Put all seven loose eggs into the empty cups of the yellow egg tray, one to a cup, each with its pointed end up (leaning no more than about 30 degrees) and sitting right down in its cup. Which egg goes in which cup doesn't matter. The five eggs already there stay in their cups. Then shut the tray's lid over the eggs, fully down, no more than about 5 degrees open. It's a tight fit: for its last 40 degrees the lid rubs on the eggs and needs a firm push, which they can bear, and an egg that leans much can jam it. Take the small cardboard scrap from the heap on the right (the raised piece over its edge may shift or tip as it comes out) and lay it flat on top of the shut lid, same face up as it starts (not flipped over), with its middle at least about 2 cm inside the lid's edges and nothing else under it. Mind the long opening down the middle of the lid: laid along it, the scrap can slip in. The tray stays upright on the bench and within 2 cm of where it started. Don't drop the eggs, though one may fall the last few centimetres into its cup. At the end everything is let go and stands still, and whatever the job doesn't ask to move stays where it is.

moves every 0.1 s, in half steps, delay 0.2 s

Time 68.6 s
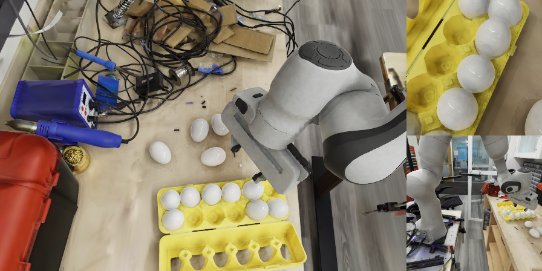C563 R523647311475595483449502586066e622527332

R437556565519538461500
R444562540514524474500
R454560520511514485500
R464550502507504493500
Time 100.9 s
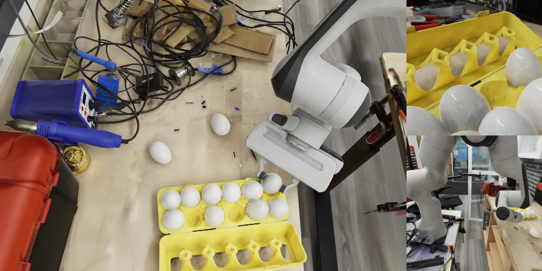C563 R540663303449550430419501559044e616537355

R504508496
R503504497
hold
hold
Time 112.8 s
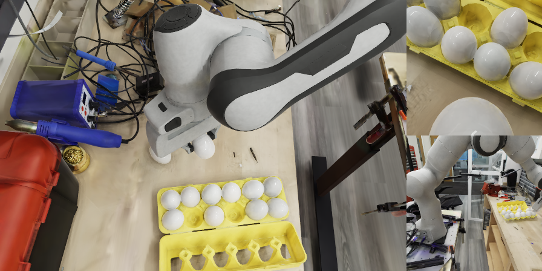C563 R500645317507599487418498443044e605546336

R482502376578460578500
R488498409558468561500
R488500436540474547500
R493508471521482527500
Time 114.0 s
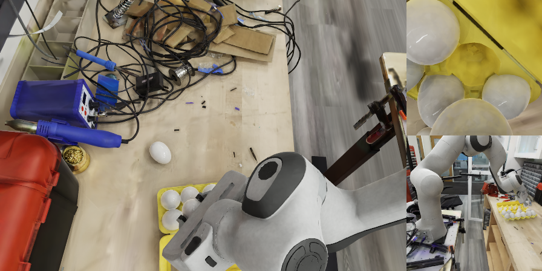C563 R495652287451577541437501423044e611549300

R499534501500494503500
R499524501500494503500
R501522501498496504500
R503520503
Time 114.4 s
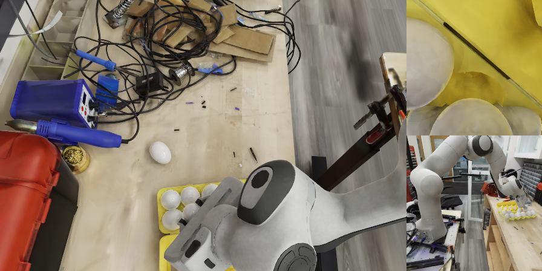C563 R495659287451577541437502422044e609554299

R504520502
R504518502
R504516502500494503500
R504514502500494503500
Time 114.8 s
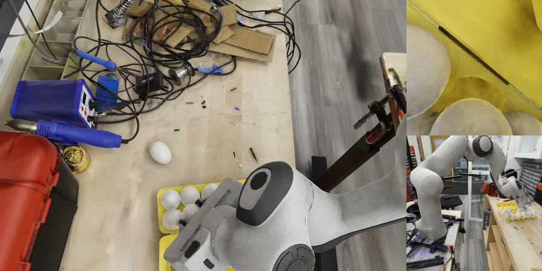C563 R495660287451577541437501423044e608555299

R504514502500494503500
R504512502
R504512502
R504512504
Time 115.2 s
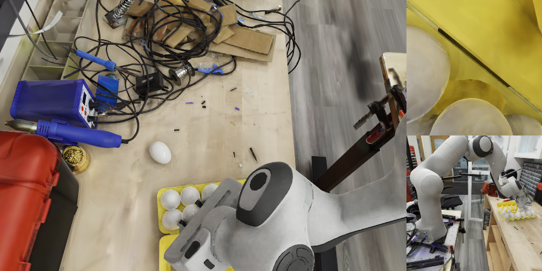C563 R495661287451577541437501422044e608555299

R505510506
R505504506
R504500504
R506496503
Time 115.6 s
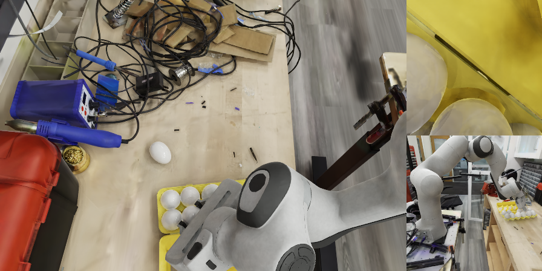C563 R494662287449576540439500421044e608556298

R506496503
R506496500
R506496500
R504496499
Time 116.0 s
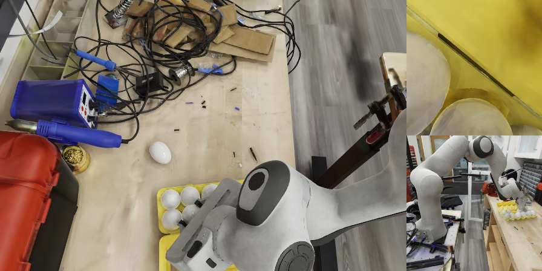C563 R494663288449576540439500421044e608556299

R504494499
R504494499
R504496499
R504498499
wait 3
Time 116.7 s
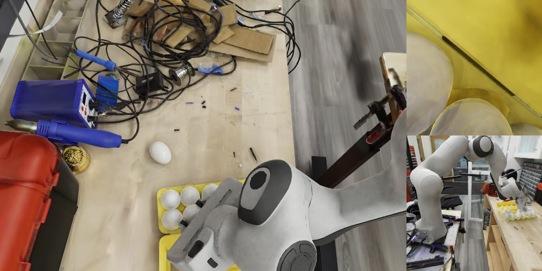C563 R495662287449576539439500421044e608555299

hold
hold
R499500501500500500514
R499500501500500500509
R499500501500500500505
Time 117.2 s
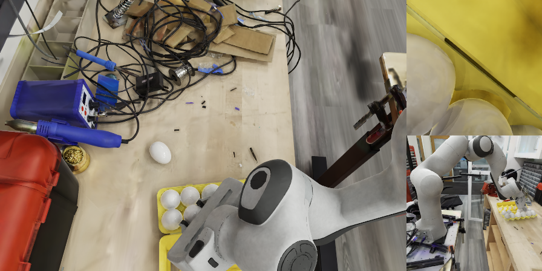C563 R495662287449577539439500421045e608555299

hold
hold
hold
hold
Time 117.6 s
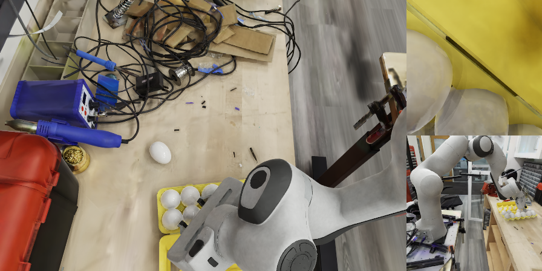C563 R495662288449577539439500421051e608555299

hold
R499492499
R499484499
R496456504
R495432510
R484426539501504499500
R477430564503508497500
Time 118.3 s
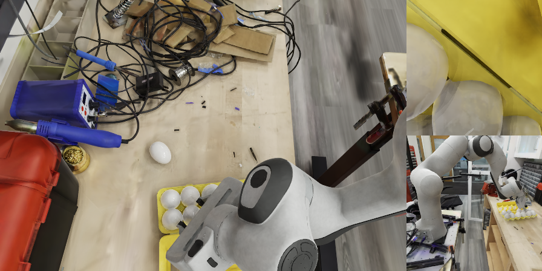C563 R494660287448576539439499421051e608554300

R462458604503514497516
R448484630503516497516
R437514645502518496508
R426530648501518499500
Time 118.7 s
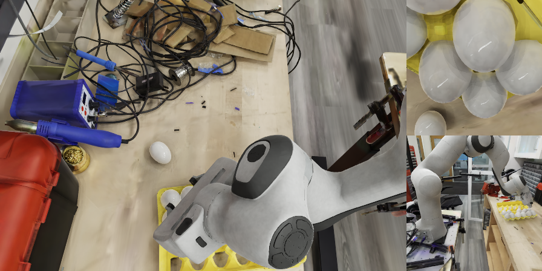C563 R490649297449575542435499424064e609549305

R426544624501516499500
R427556598500514500500
R442554555500508500500
R455544522
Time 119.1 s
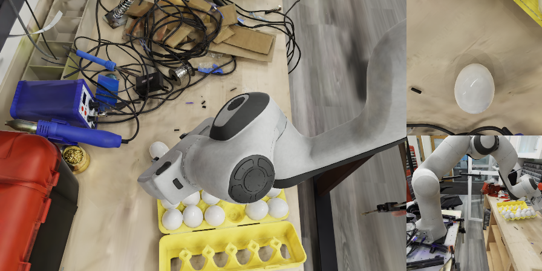C563 R482650322453574549428501430066e604552313

R468530497
R477518486
R482512486
R485510489
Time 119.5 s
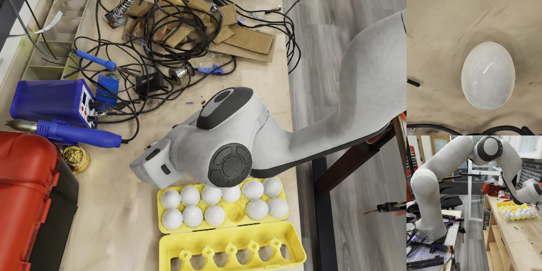C563 R478655328454573551426501432066e600558316

R486512491
R486512491
R488512492
R492510494
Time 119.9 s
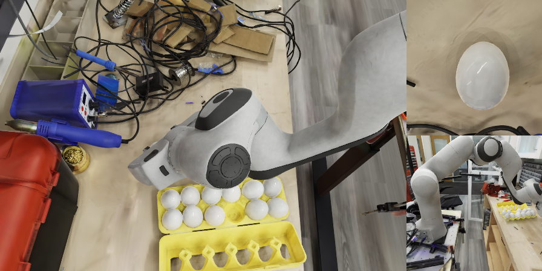C563 R477655327454574550427500432066e600559315

R494506497
hold
hold
R501494501
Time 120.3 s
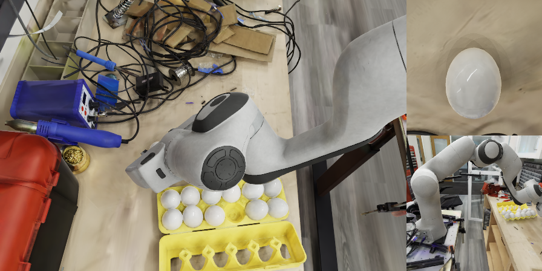C563 R476656326455574549427500432066e599562315

R503496503
R504498502
R504498502
R504498502
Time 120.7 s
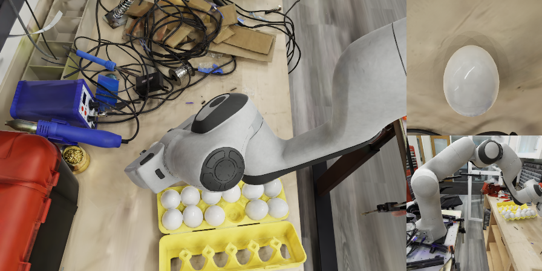C563 R475656326454574549427500432066e599562315

R504498502
R506500500
R506500500
R506498500
R506500500
R504498499
R504498499
R504498499
R504498499
R503502500499502499500
R503504500
R503520500
R501538499
R500556497
R496574496
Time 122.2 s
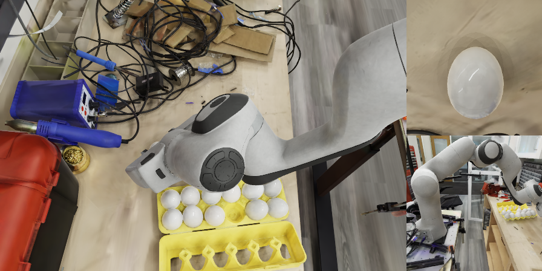C563 R476657327455574550426501433066e599562314

R490572495
R485562495497500506500
R479548495498500507500
R475536496497498508500
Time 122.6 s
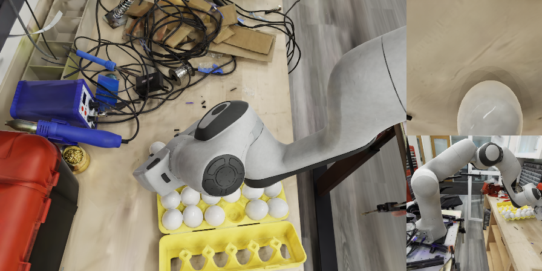C563 R479665327458575551426504433066e598565314

R475530496497498508500
R473530497498498507500
R475528499498498507500
R475528499498498507500
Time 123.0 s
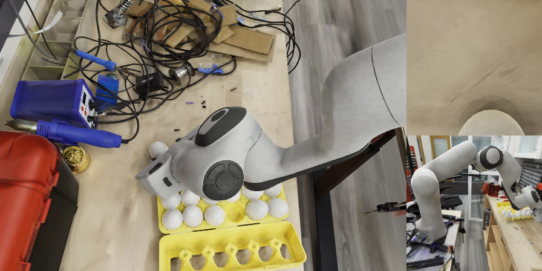C563 R479669327458576551425503433066e597568314

R475526499498498507500
R475524499497498508500
R476518500497498508500
R476516500497498508500
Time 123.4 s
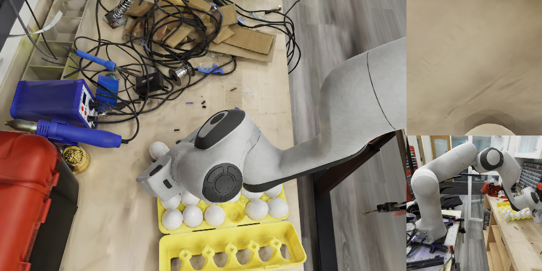C563 R479671326458575551426504433066e596570314

R476514500498498507500
R476512500498498507500
R476512500498498507500
R479512500498498507500
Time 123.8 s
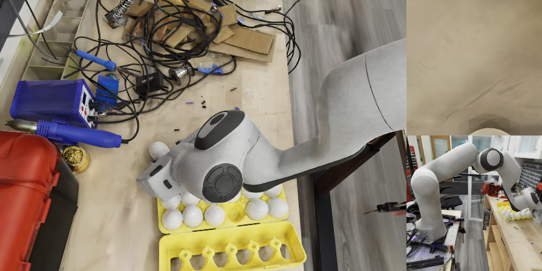C563 R479672326458575550426503433066e596571314

R483510502
R489506502
R493500501501500501474
R497494500501500501474
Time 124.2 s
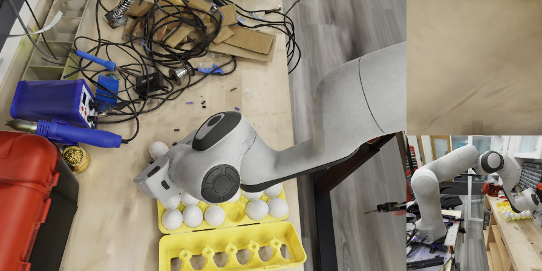C563 R476674326456575549426500433066e595573314

R501492499500500500487
R503494500
R506496500
R506496500
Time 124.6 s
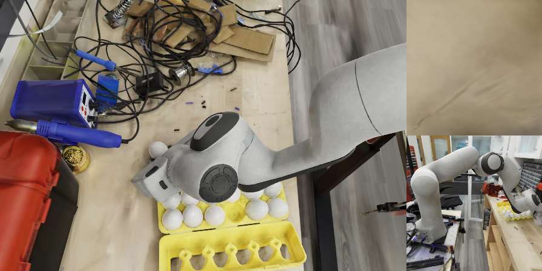C563 R475674326455574549426500433044e595575314

R506488500501500499507
R506482500
R509446498497500497500
R514414495495500494500
R539372478480498478500
R569344460464494460500
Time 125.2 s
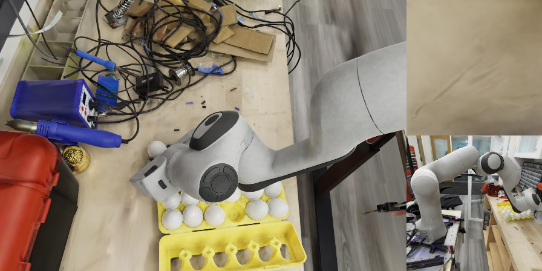C563 R474671326454574549426499433044e595572315

R605348432440490436500
R635360411423486421500
R656404395414482411500
R662448387408480407500
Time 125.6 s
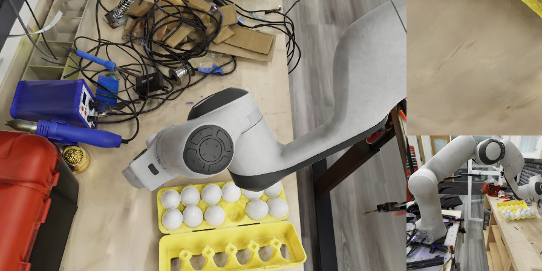C563 R479652321468588534426499433044e599558322

R657490385407480406500
R648514383406480405500
R626518386410482409500
R606514388412484415500
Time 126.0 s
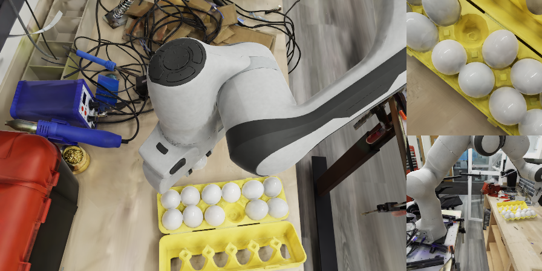C563 R502640306514599492431504428044e604547334

R573512405428488433500
R548508422442492450500
R523504442458494471500
R509496457470496484500
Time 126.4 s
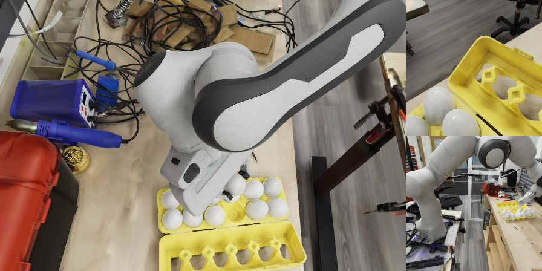C563 R520641294553576463437506423044e600555340

R503494468478496493500
R503498473482496495500
R504520475483498496500
R504544475483498496500
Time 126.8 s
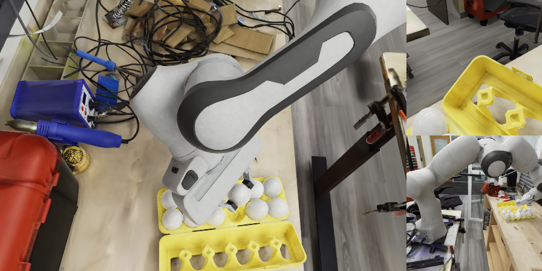C563 R521644291559568457437505422044e597562341

R504574475485498498500
R501594475485498498500
R498584477486498499500
R498566477487496501500
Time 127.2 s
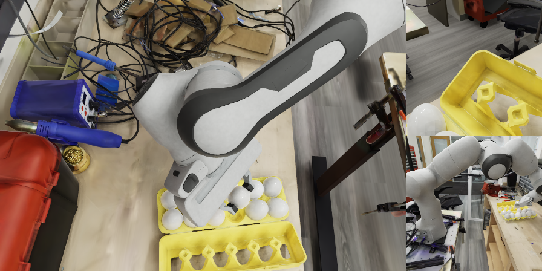C563 R522649291560567456437505422044e596565341

R496542477490496504500
R494526478493494504500
R494516478493494504500
R495516480493494504500
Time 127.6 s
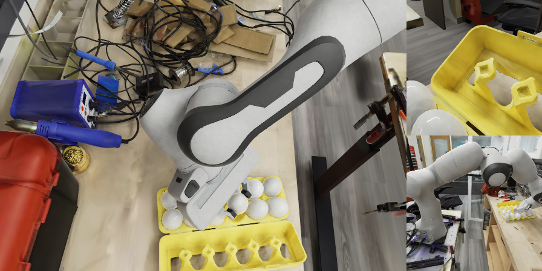C563 R523660290560564453436504423044e594571342

R497518481493494504500
R498518480493494504500
R498516483494494503500
R498514483494494503500
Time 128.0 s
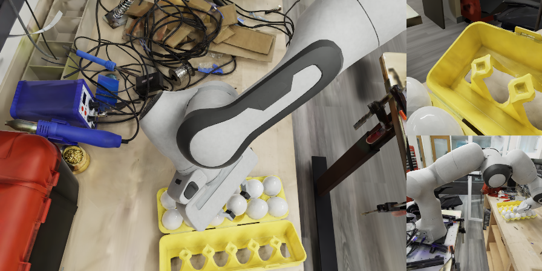C563 R522661290560565453436503423044e594572341

R498512483494494503500
R498510483494494503500
R498508483494494503500
R499506484494494503500
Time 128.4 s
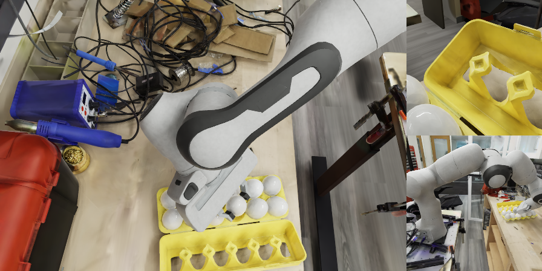C563 R522662290560565453436503423044e593573341

R501504486496496501500
R500500492
R500496497
R501494501
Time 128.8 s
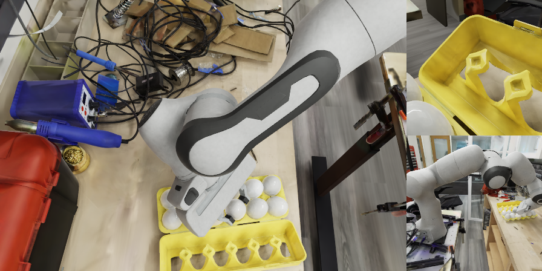C563 R522663288561565454439501421044e593574340

R501494501
R503494500
R503494500
R503496500
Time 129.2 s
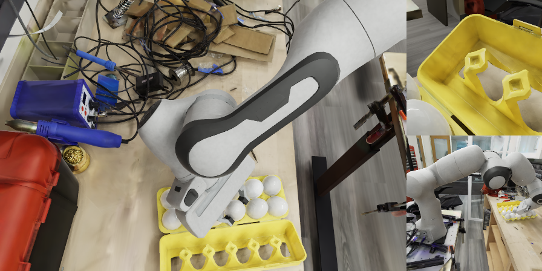C563 R522663288561565454439501421044e593575339

hold
hold
hold
hold
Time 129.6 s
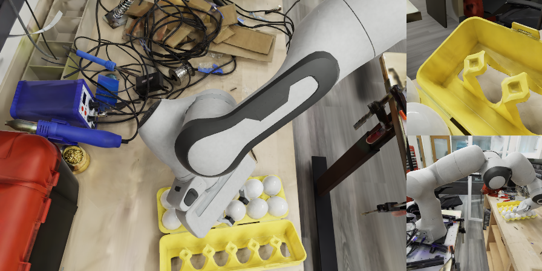C563 R522663288561564453439501421044e593575339

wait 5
R501498499500500500514
R501498499500500500509
R501498499500500500505
hold
hold
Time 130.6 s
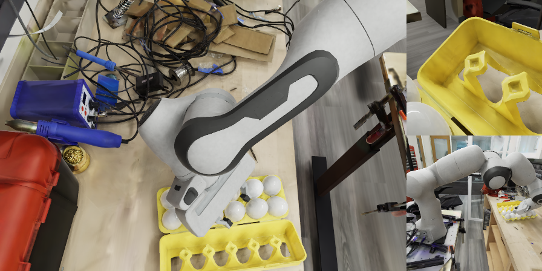C563 R522663288561564453438500421052e593575339

hold
hold
hold
R503492500501502501500
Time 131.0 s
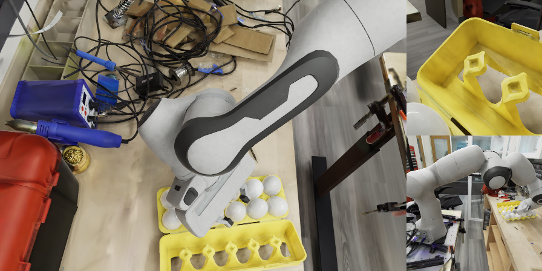C563 R522663288561564453439500421051e593575339

R501484499503504503500
R500454494511512515500
R498428491520520528500
R499416487535532541500
R509412486546540550500
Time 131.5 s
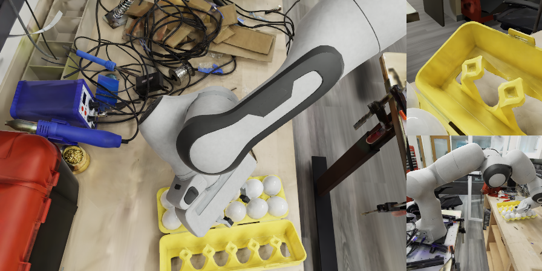C563 R521660287557567452437499423051e594570340

R518436487557546554460
R526462490562548557460
R526488493569548556464
R519502494574546555485
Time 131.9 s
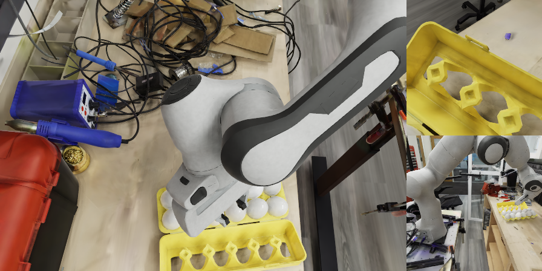C563 R518649283529586458423495436026e603549337

R512502486574544552500
R501498480574542549500
R496494477574540546500
R490490474576538545500
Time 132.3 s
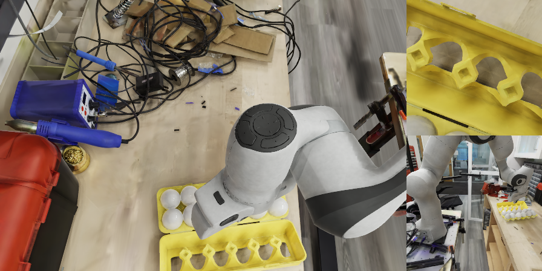C563 R521649283499599490411494455000e614535325

R486490472574536541500
R483490475577536535500
R473490476569530529500
R463496474561524526500
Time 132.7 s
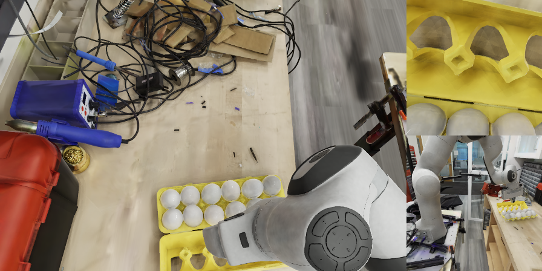C563 R524648281483594530404492472000e620534308

R457504477546514521500
R454508482532508517500
R457506485521502514500
R461502489514500512500
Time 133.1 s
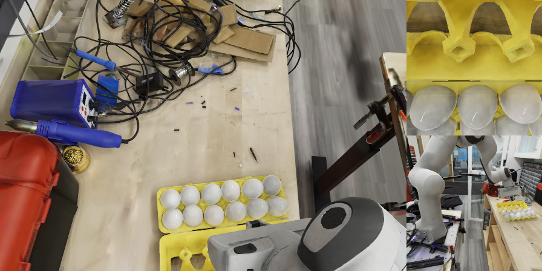C563 R525647279483581556402491482000e622538298

R465496488511498512500
R471494486508496512500
R474494483508496512500
R478498482508496509500
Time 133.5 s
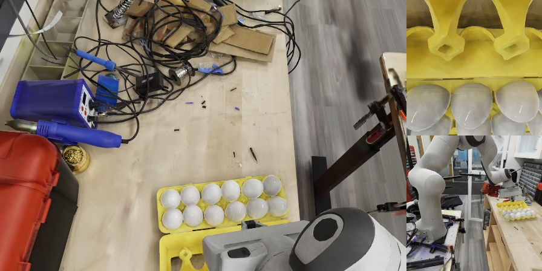C563 R523648280483578560402491483000e620541296

R485502486505498506500
R490504492
R494504500
R498500504
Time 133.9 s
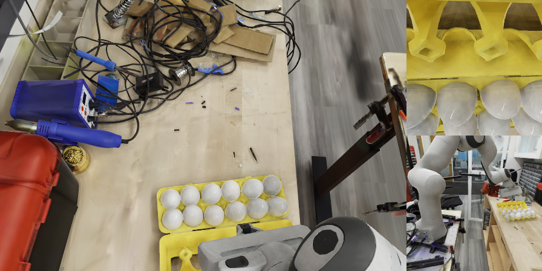C563 R521647277478576562403487481000e620543294

R500496506
R503496503
R504496502
R504496502
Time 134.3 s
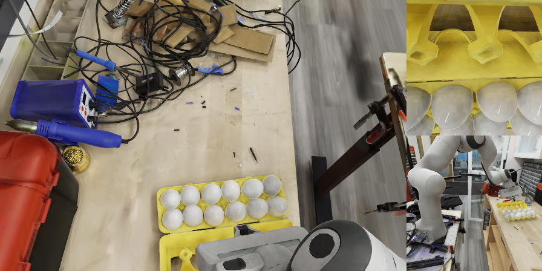C563 R520648277478575562403487481000e620544293

R504496502
R504496502
R504496502
R504496502
R504498502
R504498502
R504500502
R507502502
R507502502
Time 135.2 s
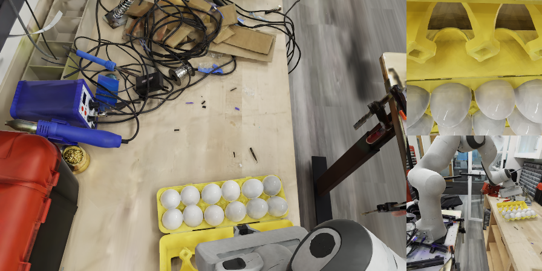C563 R520647277478575562403486482000e620544293

R506502500
hold
hold
hold
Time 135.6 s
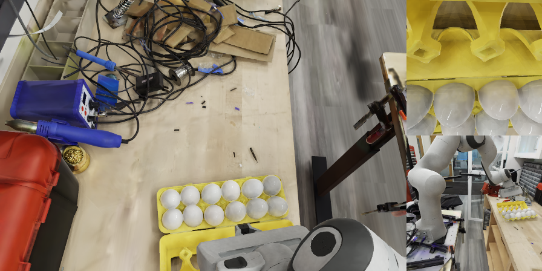C563 R520647278478575562403487482000e620543294

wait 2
R499502493
R499502484
R500502449
R500500416
R500500387
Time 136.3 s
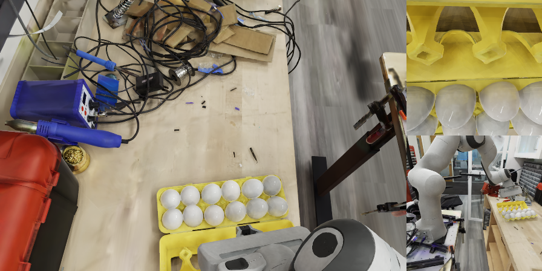C563 R521648277478576562403487481000e620543293

R498504367
R495514384
R493522409501508501500
R489536446501508501500
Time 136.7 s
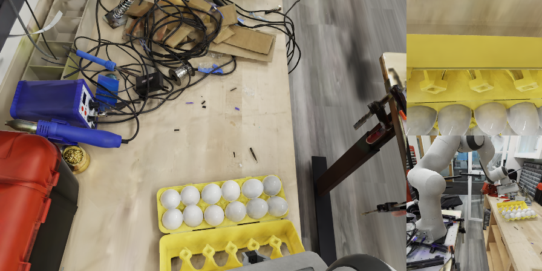C563 R523645263477576561403487479000e620545291

R487546471500508500500
R488568484500508500500
R491584487500508500500
R491606487497508500500
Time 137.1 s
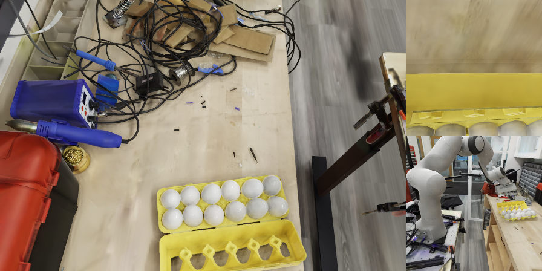C563 R523647256476575562403487478000e619551286

R489620485496508501500
R488620484496506501500
R485614484496506501500
R484588485497506503500
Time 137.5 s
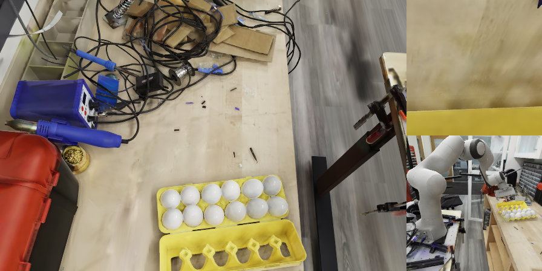C563 R523659256477574563403488479000e617557284

R484566488496506504500
R483540496496506504500
R483524508494506503500
R482514516496504504500
